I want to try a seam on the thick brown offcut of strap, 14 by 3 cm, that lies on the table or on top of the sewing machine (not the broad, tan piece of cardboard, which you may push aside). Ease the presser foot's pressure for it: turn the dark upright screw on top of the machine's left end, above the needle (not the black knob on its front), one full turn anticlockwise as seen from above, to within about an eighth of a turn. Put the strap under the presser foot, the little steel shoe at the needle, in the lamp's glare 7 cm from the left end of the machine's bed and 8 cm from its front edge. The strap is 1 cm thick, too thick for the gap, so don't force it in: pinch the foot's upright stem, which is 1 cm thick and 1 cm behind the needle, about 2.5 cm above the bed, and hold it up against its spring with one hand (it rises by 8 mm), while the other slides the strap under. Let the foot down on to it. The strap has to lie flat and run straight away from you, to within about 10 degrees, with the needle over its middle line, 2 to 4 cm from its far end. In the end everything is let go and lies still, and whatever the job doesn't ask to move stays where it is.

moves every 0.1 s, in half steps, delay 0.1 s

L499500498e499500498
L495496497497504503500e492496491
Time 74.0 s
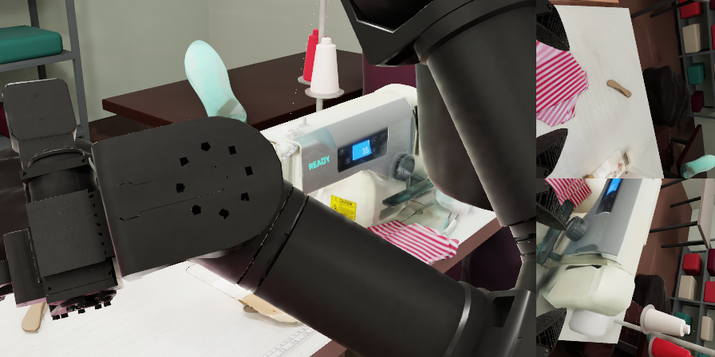C523 R593580551423557528533499594093e653563452 L446582388465558573590500543092e549563338

L486492493492506507500e484492482
L481488490487510509500e475486471
L475486487484514511500e467480462
L470480486480518514500e458474457
L466476487479520515500e451468452
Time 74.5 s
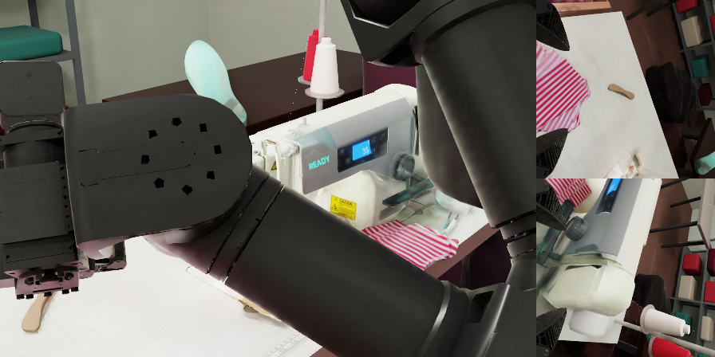C523 R593580551423557528533499594093e653563452 L441579387467563570594513532092e542559332

L459470493476524518500e443460449
L456466495474526519500e435452448
L454462502471530522500e426444450
L454458511470534523500e418438454
L453456522470536523500e410430459
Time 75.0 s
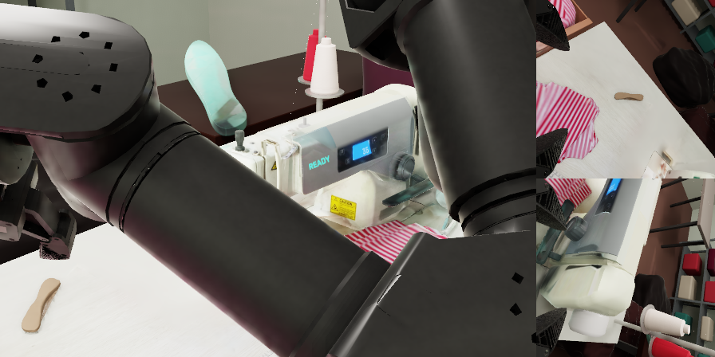C523 R593580551423557528533499594093e653563452 L431570387472573563594534503092e526547321

L454454532467540523500e405422469
L458452544467544523500e400416478
L464452557467546523500e397412491
L470456570467548523500e396408505
L479460584467552523500e395408519
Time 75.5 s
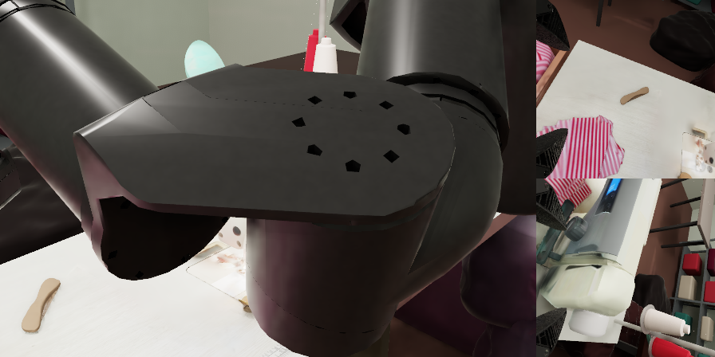C523 R593580551423557528533499594093e653563452 L421558400478583551577547457092e502527317

L487466593469554522500e395408534
L498472602470556520500e400410549
L511480612470558518500e403412565
L526488617472560516500e407418579
L539496619473560515500e415424591
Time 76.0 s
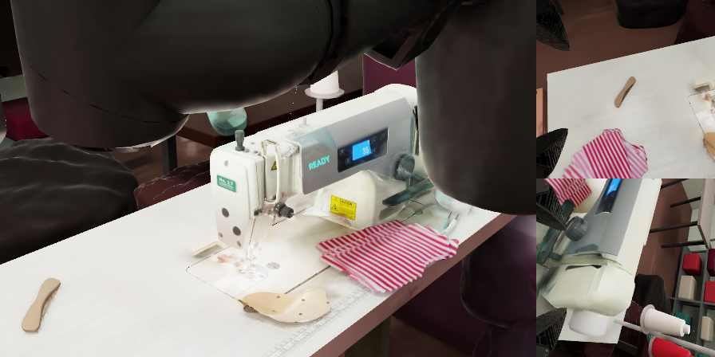C523 R593580551423557528533499594093e653563452 L423551426485592537536540416092e478506330

L550504620474560512500e423434603
L562510618474560512500e432440614
L573516613475560511500e444448619
L584524607477560507500e455458623
L592530601478558505500e465466625
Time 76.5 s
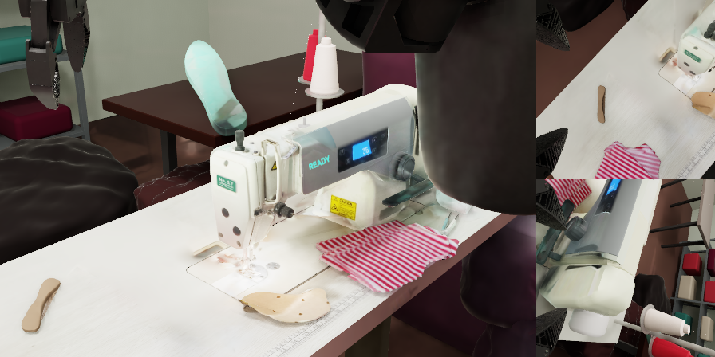C523 R593580551423557528533499594093e653563452 L440554455492597523483521404092e463492356

L598532593480556504500e476474623
L603534583483554504500e486482620
L605534573484550503500e495490615
L603534562484548500500e503496608
L600532552486544499500e508500601
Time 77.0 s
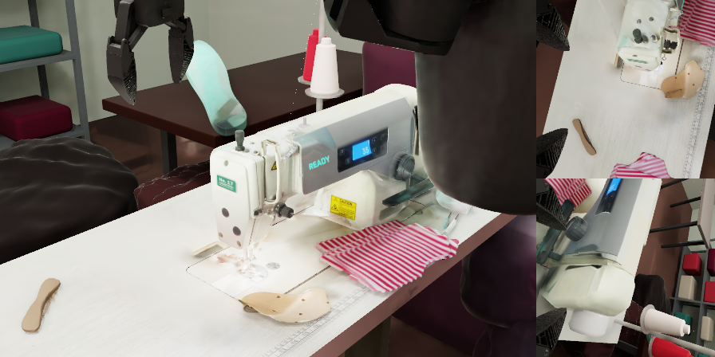C523 R593580551423557528533499594093e653563452 L465562474497599510440506420092e459487384

L595530543489540499500e513502589
L590528534489536499500e515504579
L579524527492532499500e517506569
L567520519493526498500e517506557
L553516515496520498500e514506544
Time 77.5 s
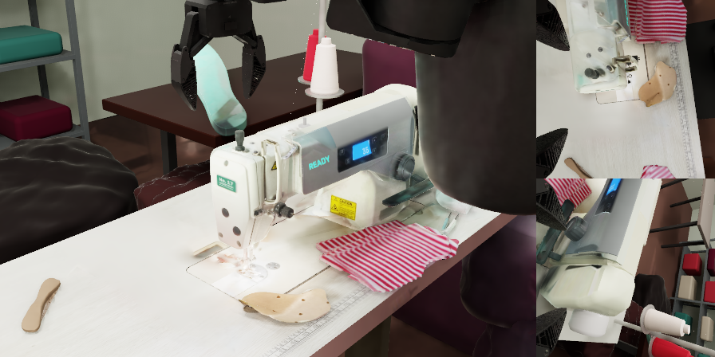C523 R593580551423557528533499594093e653563452 L486569482499600502419501441092e462487403

L539512512496516498500e512504532
L522506507497510500500e507504520
L510502505e502502509
hold
hold
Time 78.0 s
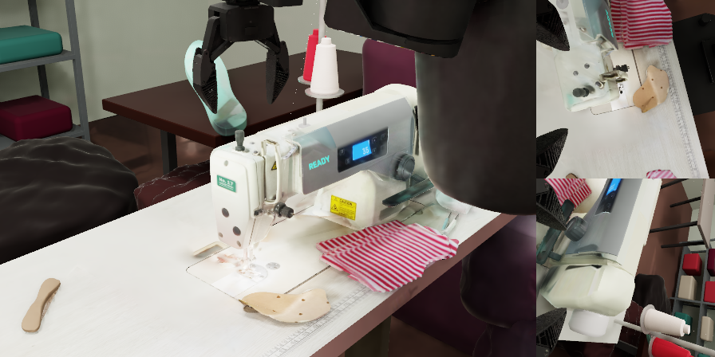C523 R593580551423557528533499594093e653563452 L491570483500600500415500447092e464488410

hold
hold
R500500500500500500460 L500500500500540500460
R500500500500500500460 L500500500500580500460
R500500500500500500460 L498500504500596500460
R500500500500500500461e523484499 L501498507502600499462
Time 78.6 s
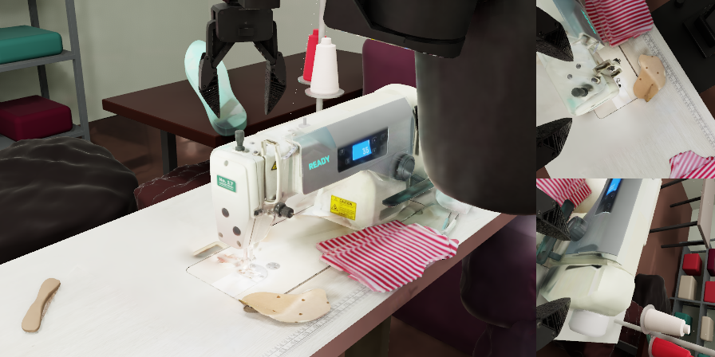C523 R593580551423557528533499594057e653563452 L490570482499600500400499492055e466489415

R500500500500500500476e527480498 L507498508500594497476
R503504497499500498486 L513498510500586494486
R500500500500500500495 L500490503500598500495e513404484
L493484498498616504500e510390465
Re526478499 L489478496497638503500e507380449
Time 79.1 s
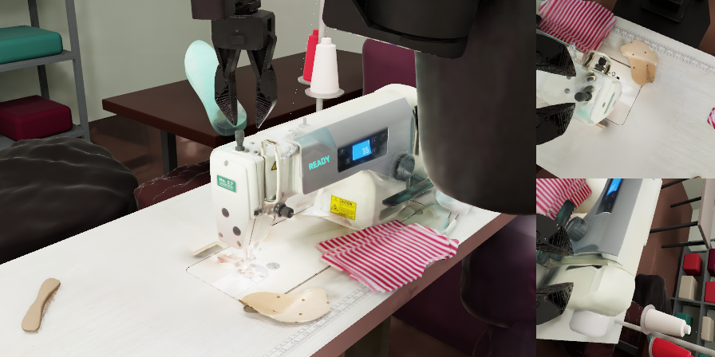C523 R593580551423557528533498594034e656561452 L492574485501600503407500538033e470487420

Re531476500 L491472487494660505500e505380435
R503504497 L495470470488686508500e502388425
L502472443480708514500e498404420
L501482415474718522500e493428424
Re524480500 L492494399474718528500e488456437
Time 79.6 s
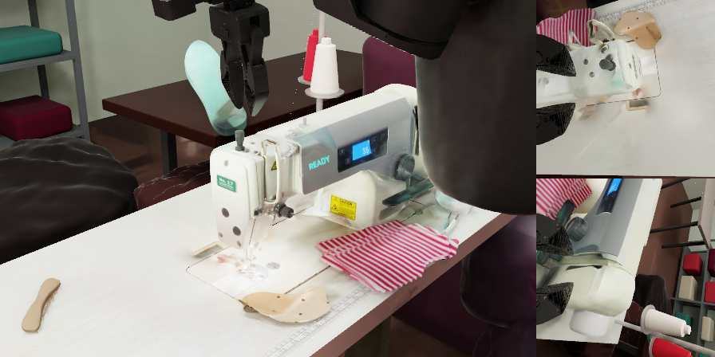C523 R593580551423557528533498594034e659558452 L493570496507599514460490591033e470475414

Re527476501 L481504398475708529500e486482456
R503502497 L472510408482700528500e493498482
L462512422485688526500e501506507
L457512431488680523500
L458512441488632520500e508514528
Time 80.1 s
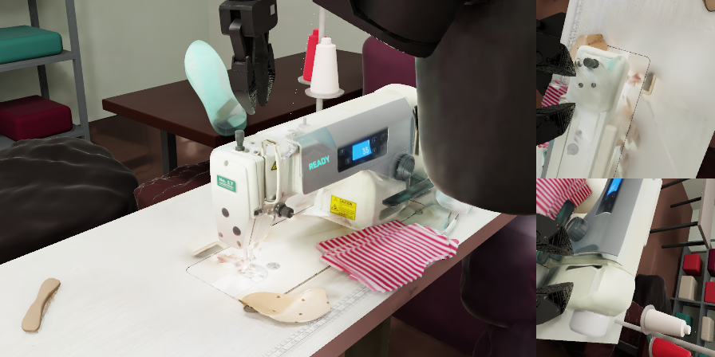C523 R593580551423557528533499594034e661556452 L496569489506600506562492578033e470472410

Re514486501 L461514449487586516500e508508522
Re514488501 L472508471492540509500
L490502495497508503500
hold
hold
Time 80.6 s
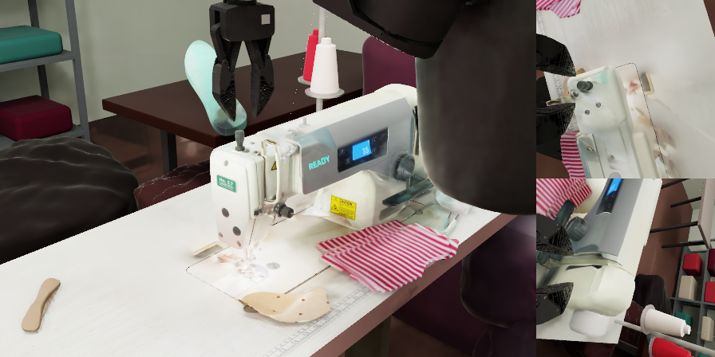C523 R593580551423557528533498594034e663555452 L491570483500600500587500550033e470473413

L497502497
L497502497
hold
hold
L496508498
L494514500
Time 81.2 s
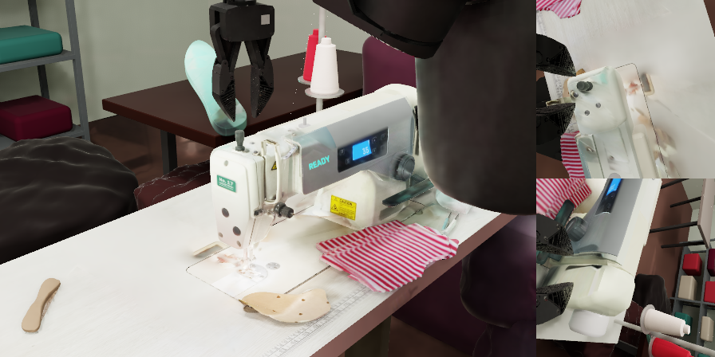C523 R593579551423557528533499594034e663554452 L491571483499600500587501550033e470474413

L494516500
L494512502
L496512501
L497510503e505492503
L498510501e507488505
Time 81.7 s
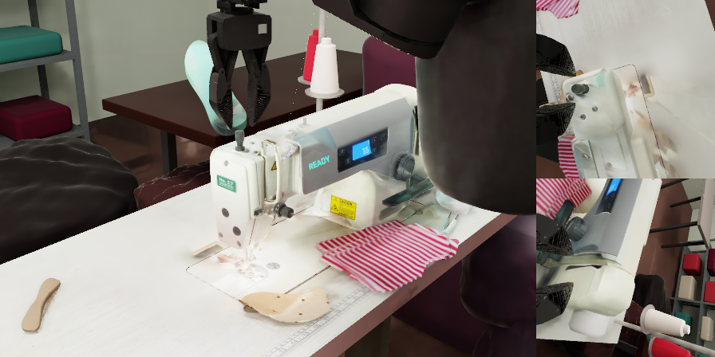C523 R593579551423557528533499594034e663554452 L490574483500600499587500550033e470475414

L496508501
L496508501
L498508501
L501506502
L501506502
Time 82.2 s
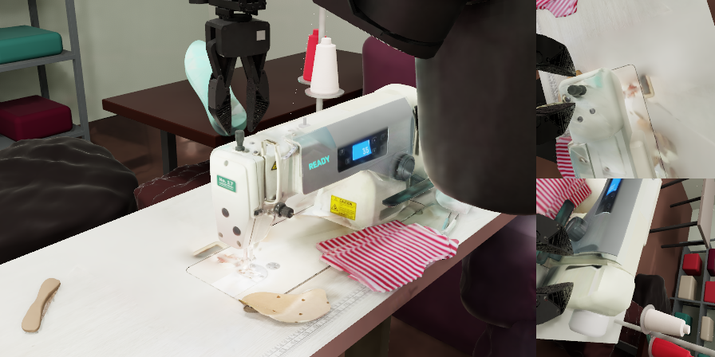C523 R593579551423557528533499594034e663554452 L489576483500600499587501550033e471474415

L501506502e507490505
L501508502e508488506
L498506501
L498506501
L500506503
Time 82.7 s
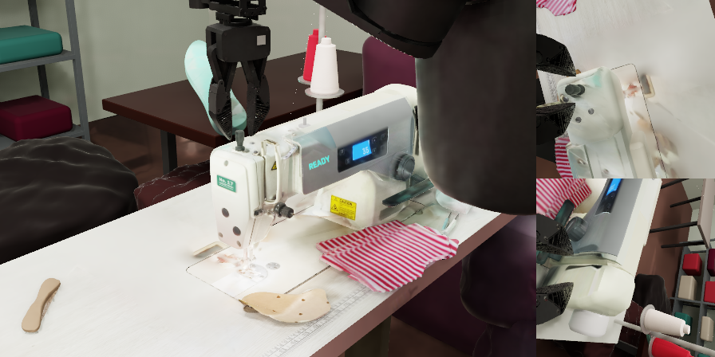C523 R593579551423557528533499594034e663554452 L489578483500600499587501550033e472474416

L501508502
L501508502
L501506502
L501504502502500499467
L501502502502500499467e507490502
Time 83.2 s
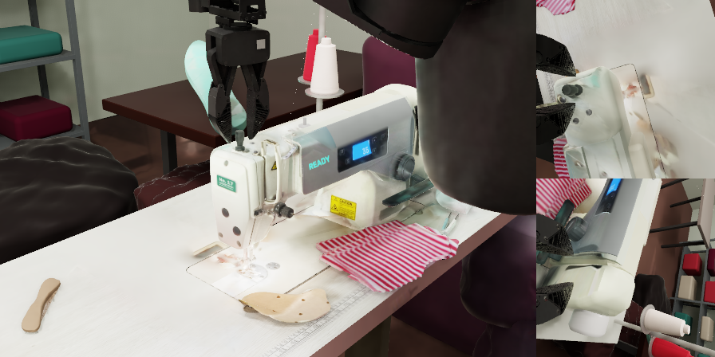C523 R593579551423557528533499594034e663554452 L489579483500600500587500550024e472474416

L500500500500500500476e507490502
L500500500500500500486
L500500500500500500486
L500500500500500500486
hold
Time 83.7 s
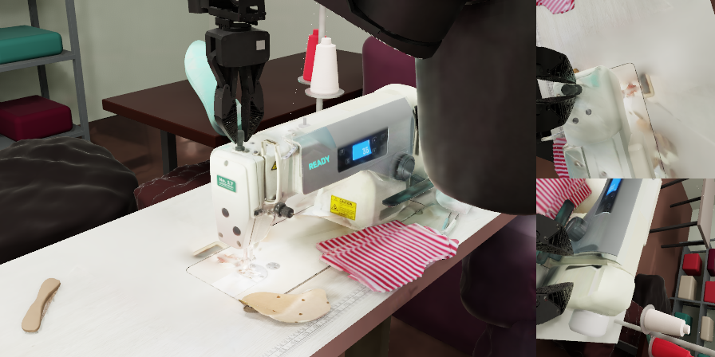C523 R593579551423557528533499594034e663554452 L489579483500600500586500550014e472473415

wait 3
L500500500500476500490
L500500500500452500490
L500500500500428500490
L500500500501412502490e507468484
L500500500501402502490e513468491
L500500500501400502490
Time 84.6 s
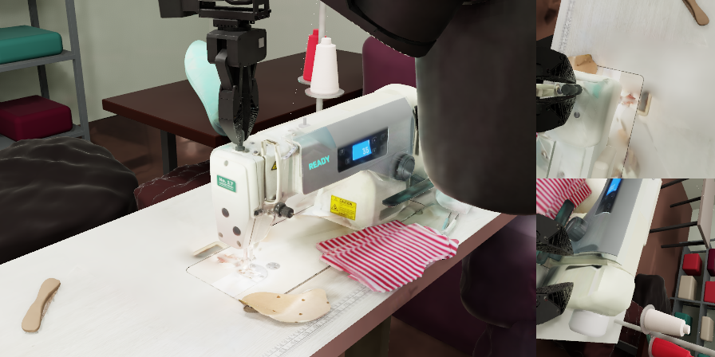C523 R593579551423557528533499594034e663554452 L489579483501600499535500594014e473469413

L500498500501402502490
L500498500500406503490
L500498500498416501490
L500498500500424500490
L500498500500432500490
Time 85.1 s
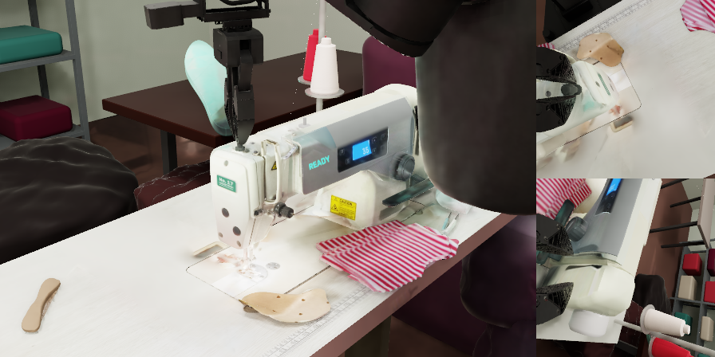C523 R593579551423557528533499594034e663554452 L489579483500600500454500589014e476468417

L500498500498440501490
L500498500500446500490
L501498502499448498490e489538515
L500500500499446498490e490538513
L501500502500446497490
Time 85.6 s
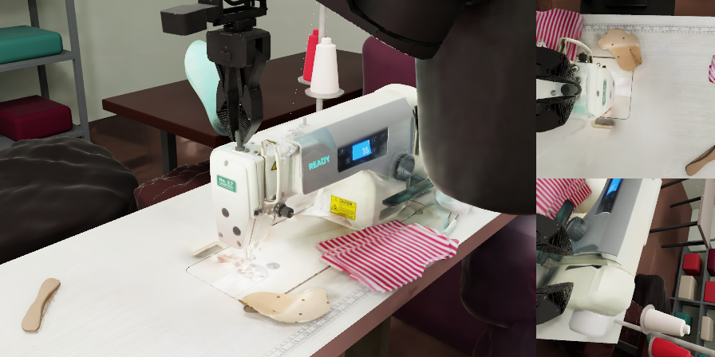C523 R593579551423557528533499594034e663554452 L489579483499600500417499555014e475473421

L501498502500444497490
L500500500499440498490
L500500500499426498490
L500500500500416500490
L500500500500402500490
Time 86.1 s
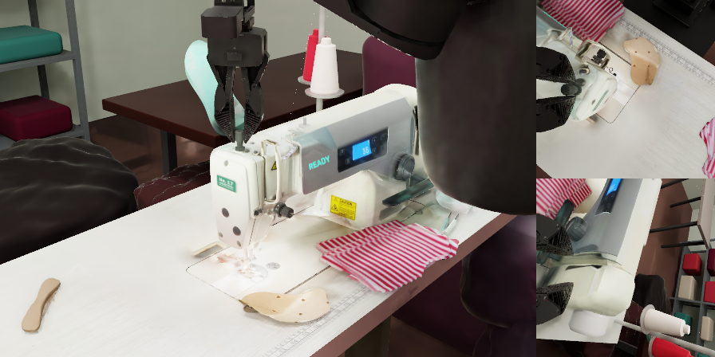C523 R593579551423557528533499594034e663554452 L489579483500600500400500499014e475474420

L499500498500394500490e484482463
L499500498500392500490e477490454
L500500500500394497490
L500500500502396499490
L500500500503396500490
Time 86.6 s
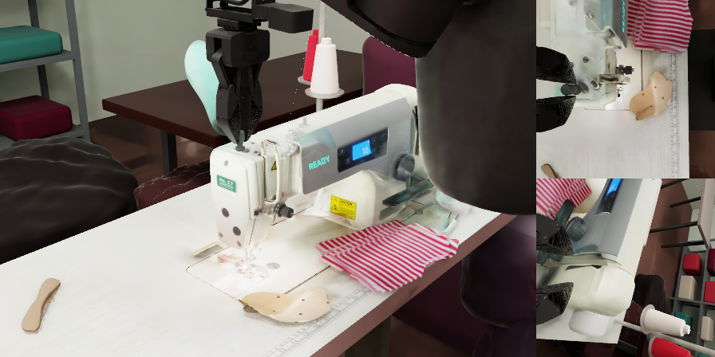C523 R593579551423557528533499594034e663554452 L489579483500600499445499417014e473470414

L500500500501398502490
L500498500501400502490e498506504
L500498500500408503490e496516511
L500498500500414500490
L500498500500424500490
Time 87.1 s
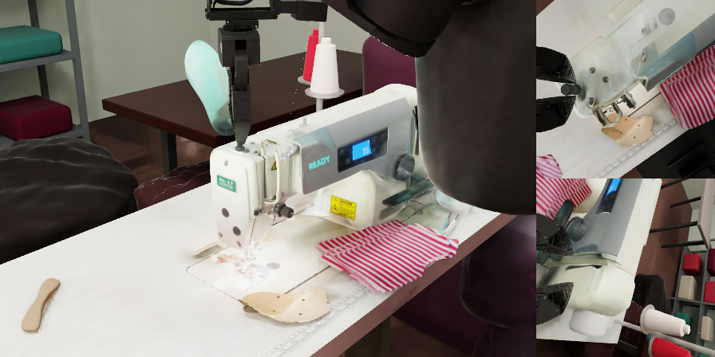C523 R593579551423557528533499594034e663554452 L489579483500600500530500405014e473469414

L500498500500430500490
L500498500500438500490
L500498500499446498490
L500500500499448498490
L500500500499446498490e497536518
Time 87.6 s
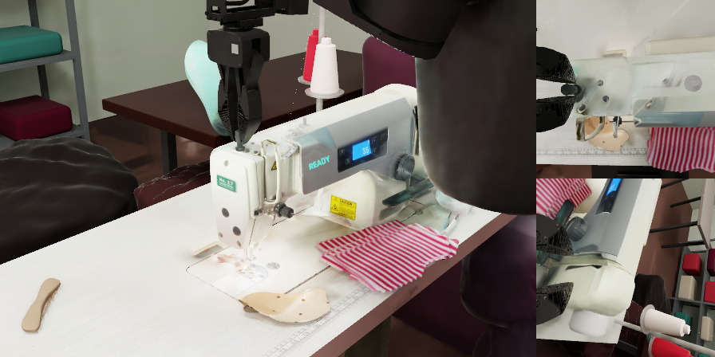C523 R593579551423557528533499594034e663554452 L489579483500600500576501434014e474475420

L500498500500446500490
L500498500499446498490
L500500500499446498490
L500500500499442498490e515472505
L500500500499442498490e516464500
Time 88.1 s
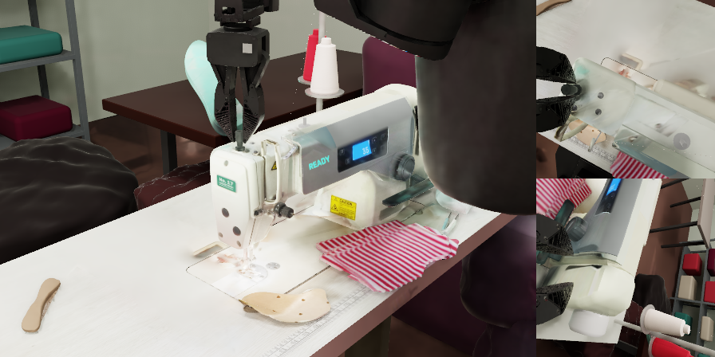C523 R593579551423557528533499594034e663554452 L489579483500600500598500479014e474478422

L499500498500442500490
L499500498500444500490
L499500498500448500490
L500500500500450500490
L500500500500452500490e486500478
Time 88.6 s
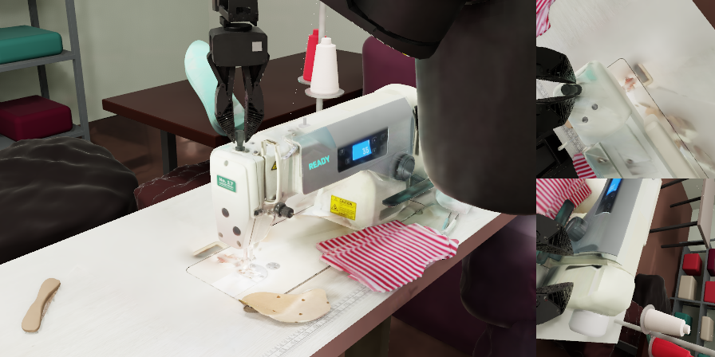C523 R593579551423557528533499594034e663554452 L489579483500600500596500528014e474475419

L500500500500454500490e457538463
L500500500502456499490
L503500500503474497490
L503500500503492495490e475550477
Le495516497
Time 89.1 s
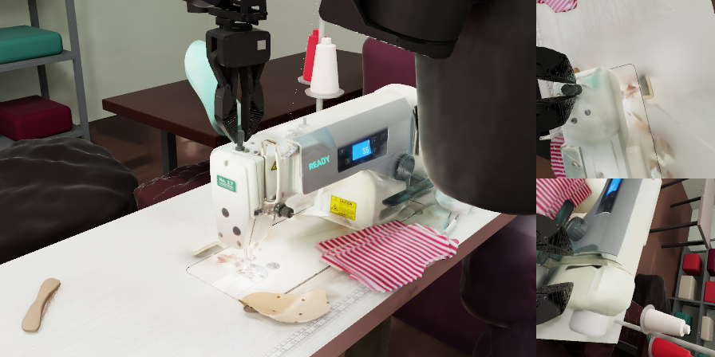C523 R593579551423557528533499594034e663554452 L489579483500600500585500553014e466485412

hold
hold
hold
L500500500499498498514
L500500500500498500514
L500500500500500500512
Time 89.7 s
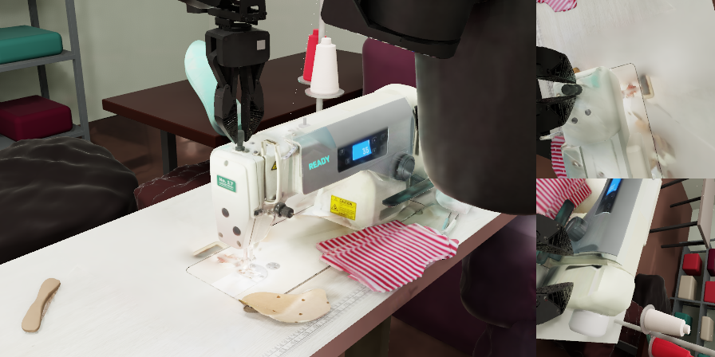C523 R593579551423557528533499594034e663554452 L489579483500600500585500553022e465487411

L500498500500500500506
hold
hold
hold
hold
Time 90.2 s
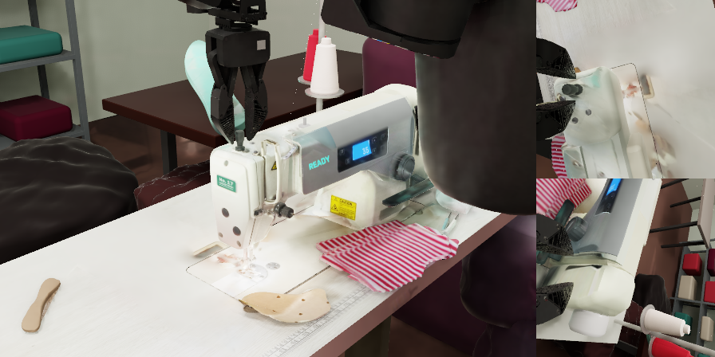C523 R593579551423557528533499594034e663554452 L489579483500600500585500553027e465487411

L500482500501502502523
L500462500501506502523
L506458492506514500518e486518475
L514466485510520497507
L513468473513528500500
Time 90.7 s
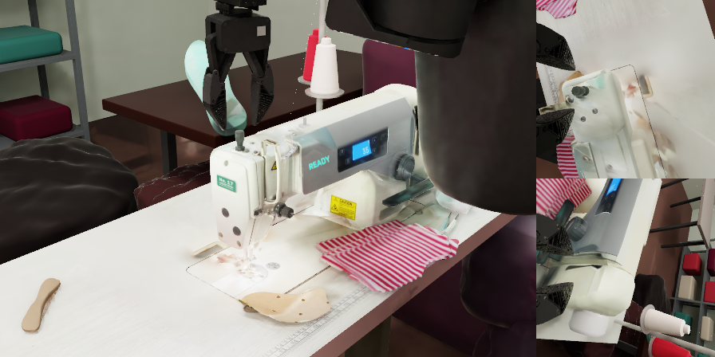C523 R593579551423557528533499594034e663554452 L490572481499600503589499546049e463489406

L514470467514534501500
L517474462514536501500
L516474460514534501500
L514472461515534503500e491482447
L514472464517534501500e494480447
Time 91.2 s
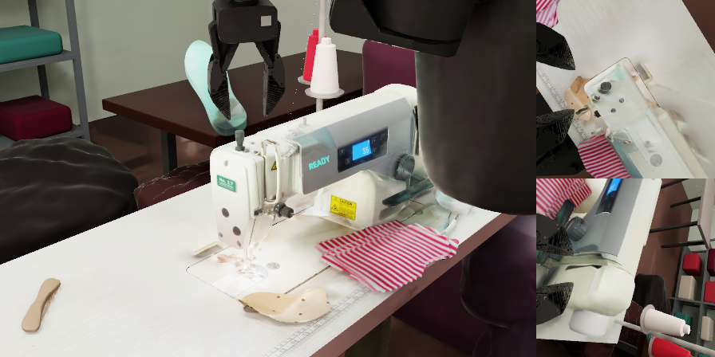C523 R593579551423557528533499594034e663554452 L493566472501599516599496517050e460487395

L514472461515536503500
L513474460514534501500
L512482477508520501500
L503494492503506500500
hold
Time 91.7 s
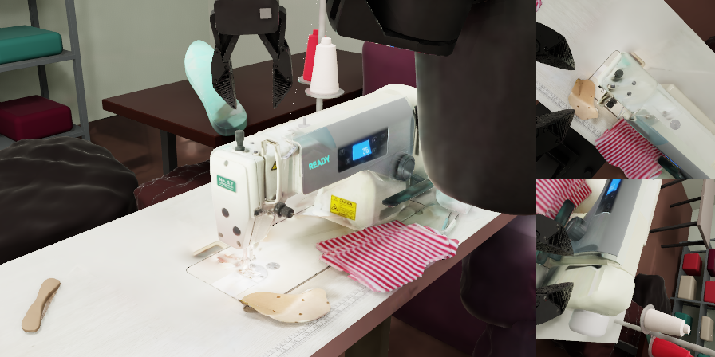C523 R593579551423557528533499594034e663554452 L496561466504597524600497495050e459486386

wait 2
L506522498497500500500e499504508
L522574495493502501500e500516524
L547638481486506502500e499530548
L576684456482514500500e502544564
L599698431482520497500e506556571
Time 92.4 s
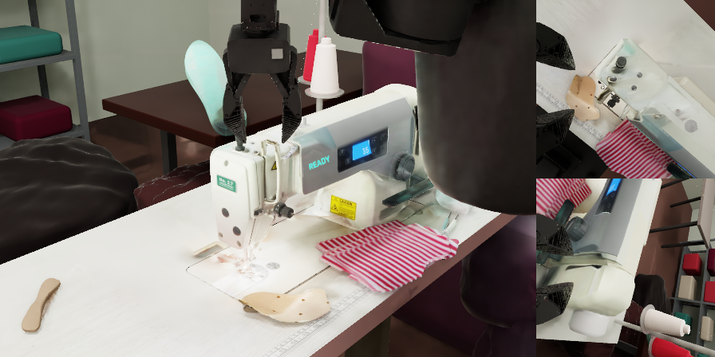C523 R593579551423557528533499594034e663554452 L503584465503598519600498492050e459491393

L618688410485524492500e509560569
L624656399487526488500e512558561
L610612404488524486500e513548549
L573564432494516490500e509532529
L532526467498506494500e505512512
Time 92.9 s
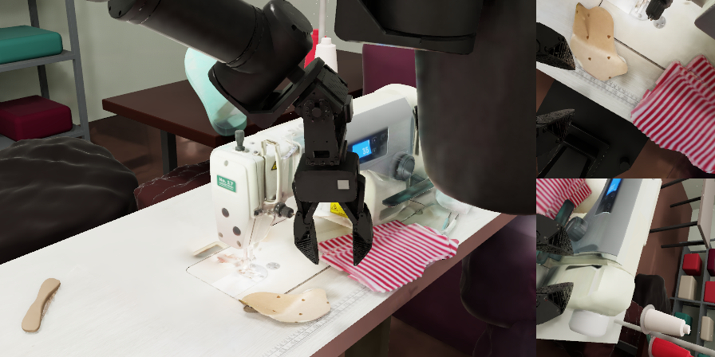C523 R593579551423557528533499594034e663554452 L528617446514598510596489475050e461502405

L509506489
hold
hold
hold
L493526535508500503500e510506523
L477574615525500508500e529524565
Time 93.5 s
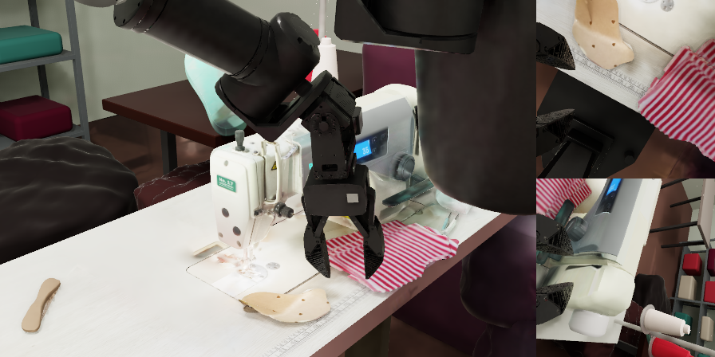C523 R593579551423557528533499594034e663554452 L529619448515598513596489474050e463505409

L467604670539506512500e548538593
L476584641535510510500e546534579
L490542559514506504500e524518537
L497514508
L497504500
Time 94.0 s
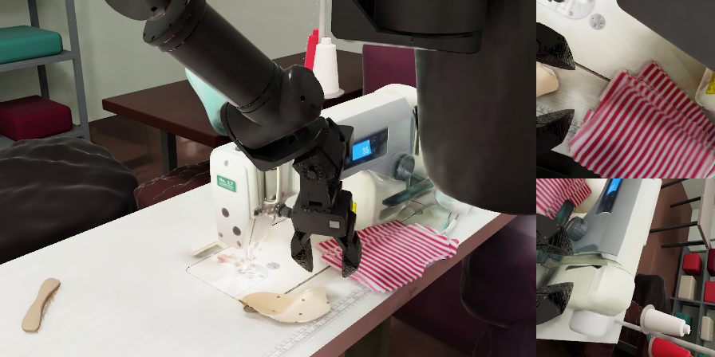C523 R593579551423557528533499594034e663554452 L524634474511594533595500469050e469509421

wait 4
L500504497
L500506497
L500508497
L500506500e495520488
L500508500e494524484
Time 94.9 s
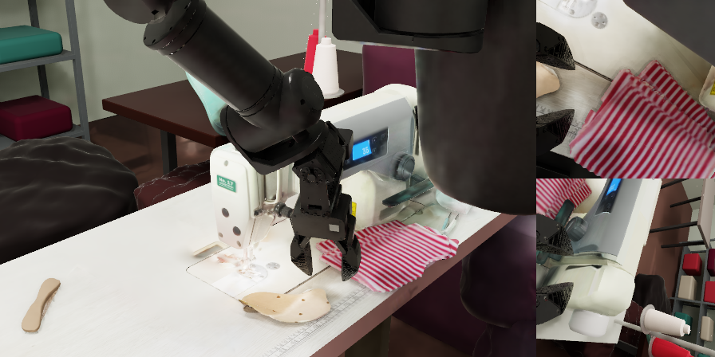C523 R593579551423557528533499594034e663554452 L525635473511594532595500468050e469511421

L498506501
L497504503
L497506503
L497506503
L498506501e497518490
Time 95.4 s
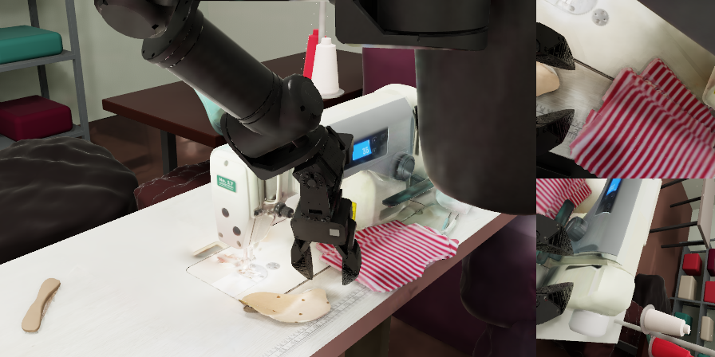C523 R593579551423557528533499594034e663554452 L525637473511594532595499469050e469514419

L498506501e497520487
L498506504
L498504504
L497506503
L497506503
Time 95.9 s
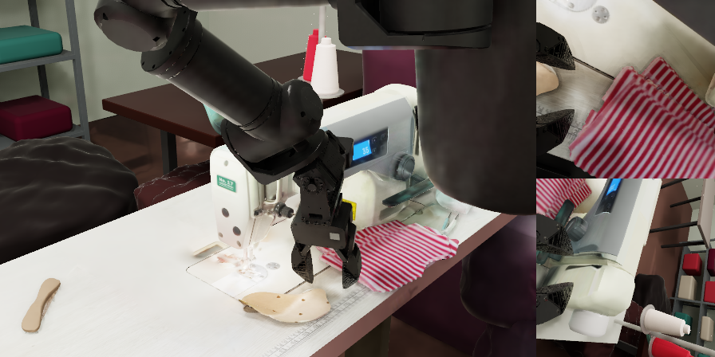C523 R593579551423557528533499594034e663554452 L525639473511594532595499469050e468517418

L497504503
L500506500e499516490
L500506500e498520489
L500500500
L500500500
